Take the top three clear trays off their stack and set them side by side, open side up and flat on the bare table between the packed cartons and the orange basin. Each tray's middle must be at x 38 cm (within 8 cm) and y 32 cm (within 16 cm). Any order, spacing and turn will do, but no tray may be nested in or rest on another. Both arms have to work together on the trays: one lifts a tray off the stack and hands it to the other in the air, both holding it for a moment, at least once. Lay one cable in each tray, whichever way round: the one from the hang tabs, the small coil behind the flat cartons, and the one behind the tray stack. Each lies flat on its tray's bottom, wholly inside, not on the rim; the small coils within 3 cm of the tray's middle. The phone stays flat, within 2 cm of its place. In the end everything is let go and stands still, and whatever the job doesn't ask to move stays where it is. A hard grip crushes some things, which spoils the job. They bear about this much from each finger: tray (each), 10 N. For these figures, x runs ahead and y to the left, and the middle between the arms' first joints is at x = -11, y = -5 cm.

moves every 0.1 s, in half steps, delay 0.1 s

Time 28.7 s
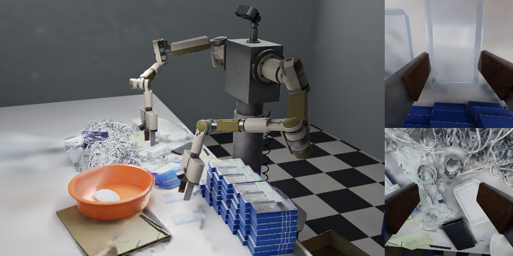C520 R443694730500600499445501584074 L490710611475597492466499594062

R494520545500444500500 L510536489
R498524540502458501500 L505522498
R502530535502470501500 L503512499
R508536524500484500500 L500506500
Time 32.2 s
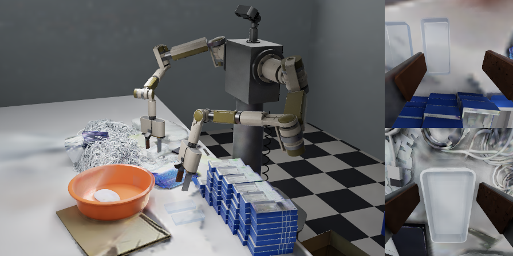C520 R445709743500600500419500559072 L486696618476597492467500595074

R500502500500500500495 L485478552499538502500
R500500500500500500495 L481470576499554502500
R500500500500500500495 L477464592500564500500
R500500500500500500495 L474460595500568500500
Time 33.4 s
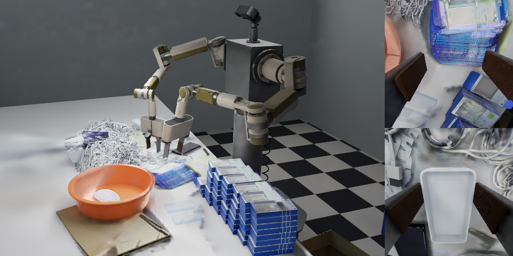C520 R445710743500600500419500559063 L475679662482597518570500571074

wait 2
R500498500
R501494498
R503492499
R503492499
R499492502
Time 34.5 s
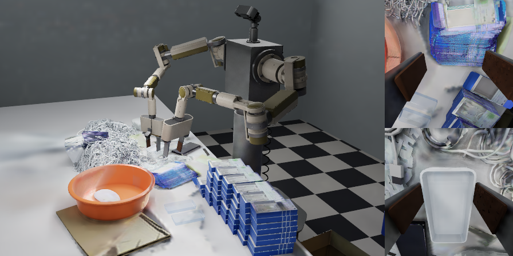C520 R445708743500600500419500559063 L475679662482597518570500571074

R499490502
R505488493
R507488486
R507478486
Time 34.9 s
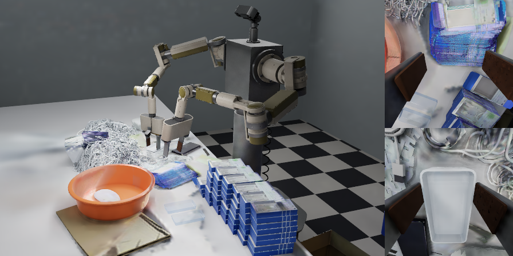C520 R446706743500600500419500559063 L475679662482597518570500571074

R508468490
R505464493
R503464497
R501478498
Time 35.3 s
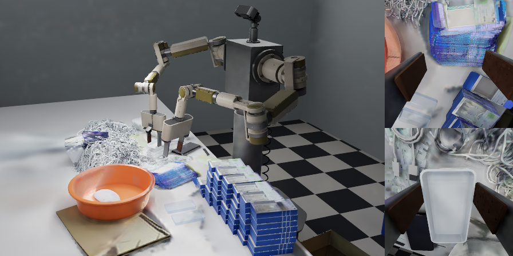C520 R447699741500600500419500558063 L475679662482597518570500571074

R498494499
hold
hold
R502494490500510500500 L498500506
R502488482500520500500 L497500509
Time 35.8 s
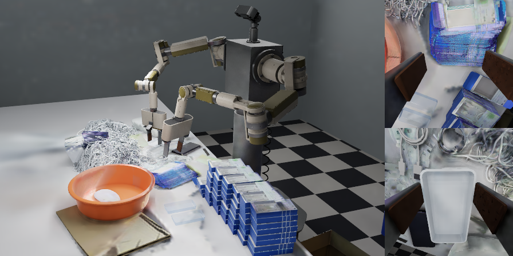C520 R447698740500600500421500561063 L474679662482597518570500571074

R506478462500538500500 L491500518
R507472445500556500500 L489502526
R509472435500564500500 L489502530
R510476431500568500500 L489502530
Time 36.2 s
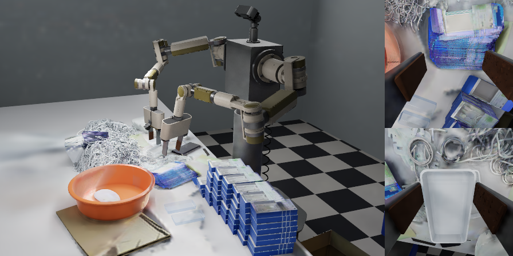C520 R449693730500600500450500587063 L472679666482597518571500571074

R509482429500568500500 L486502531
R509486429500568500500 L486502531
R511486429500568500500 L486502531
R511484429499568502500 L488502532
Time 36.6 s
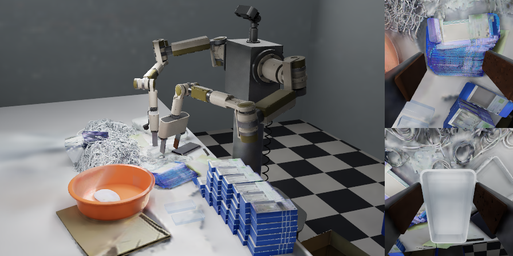C520 R450689716501600500502500600063 L469679673482597518571500571074

R511484429499570502500 L488502532
R511486429500570500500 L486502531
R511486434500564500500 L486504531
R510486438500560500500 L486504531
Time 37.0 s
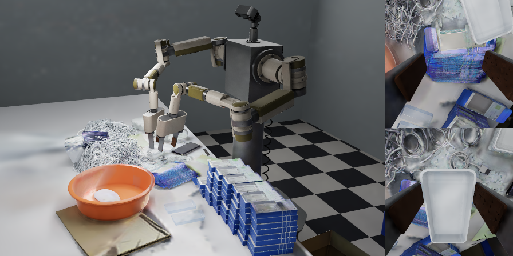C520 R452687702500600500552500585063 L467680679482597518571500571074

R508490454500542500500 L488510527
R507494470500526500500 L487516523
R502498488500512500500 L489522517
L491526512
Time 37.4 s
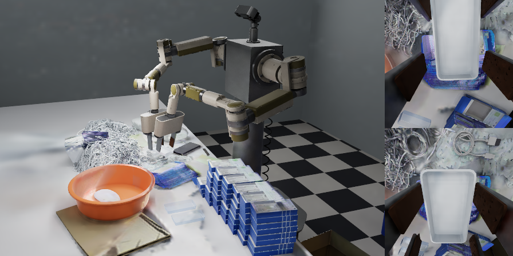C520 R453685695501600500570499571063 L464683683482597518570500571074

L495520507
L499514502
L501506503
hold
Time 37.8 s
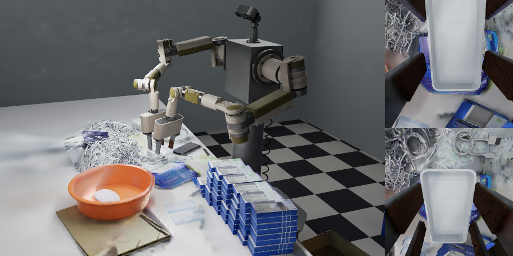C520 R453685695501600500570499571063 L464686684482597518570500571074

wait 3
L500500500500500500495
L500500500500500500495
L500500500500500500495
L500500500500500500495
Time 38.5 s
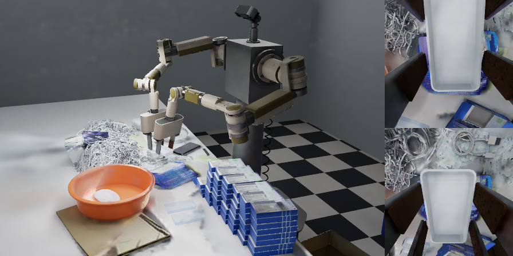C520 R453685695501600500570499571063 L464686684482597518570500571069

L500500500500500500495
L500500500500500500495
L500500500500500500495
hold
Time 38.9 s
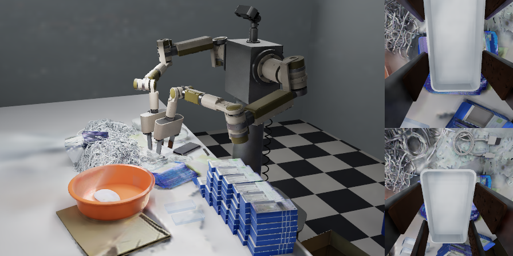C520 R453685695501600500570499571063 L464686684482597518570500571063

hold
hold
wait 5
R501500498500500500515
R500500500500500500515
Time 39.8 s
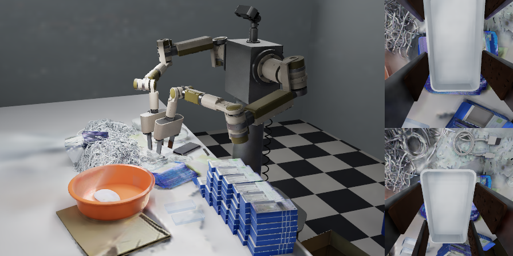C520 R453685695501600500570499571073 L464686684482597518570500571063

R500500500500500500505
hold
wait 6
R493496508 L507500492
R484494515 L514500484
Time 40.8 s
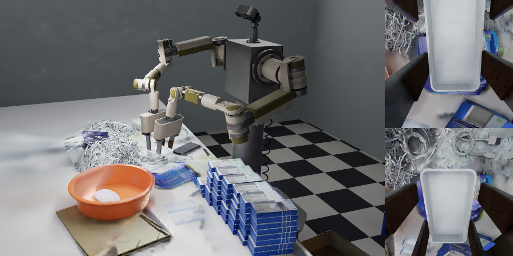C520 R453685695501600500570499571078 L464686684482597518571500571063

R469488538500496500500 L525506456500482500500
R462482558500490500500 L531514433500466500500
R462478586500476500500 L531522409500444500500
R470476606500462500500 L530528396500428500500
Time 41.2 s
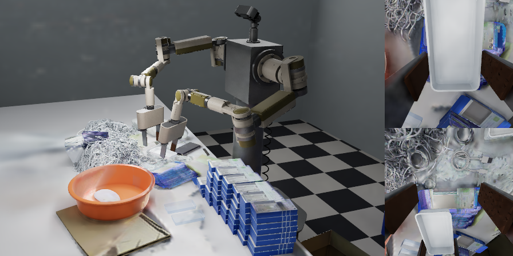C520 R446682707501600500562499578078 L469688671478597514550499587063

R475476621500454500500 L529530391500422500500
R479476627500450500500 L527530391500420500500
R480476629500450500500 L527532393498424499500
R480476629498450499500 L528534395498428499500
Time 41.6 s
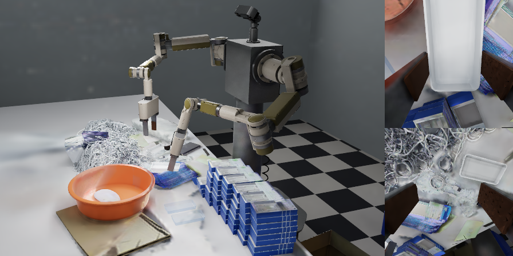C520 R443677733501600500528499596078 L475694648474597499493500600063

R480476629498450499500 L530548413500448500500
R480476629499450502500 L531560428500468500500
R481476627499450502500 L530568447500484500500
R483476628500450500500 L529570462
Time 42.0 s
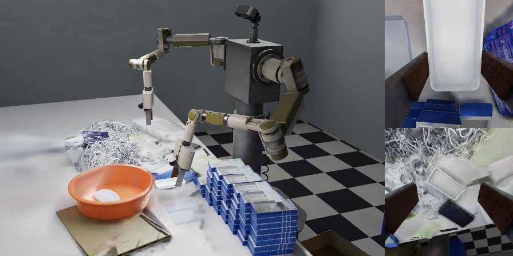C520 R439672759500600500488500599078 L481706633475596492466499594063

R483476624500452500500 L521554478
R483476617500454500500 L511538487
R488484585500470500500 L504522495
R493490555500482500500 L503514499
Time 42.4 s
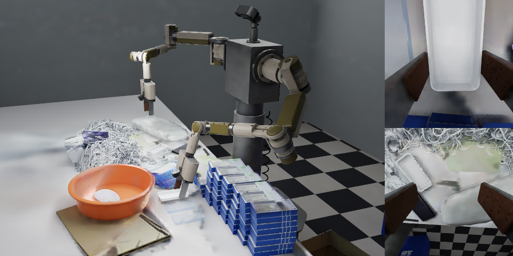C520 R436667782500600500457500590078 L483714630475596491465500594063

R497496525500490500500 L500506500
R499498508
hold
hold
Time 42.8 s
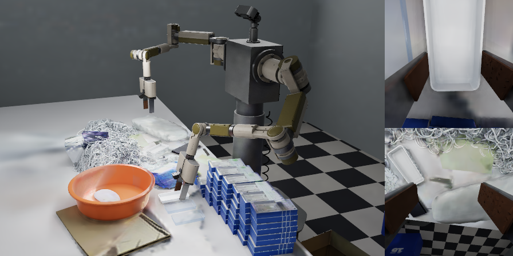C520 R436667785500600500452500588078 L484715630475596491465500594063

hold
L499500502500500500512
L500500500500500500512
hold
hold
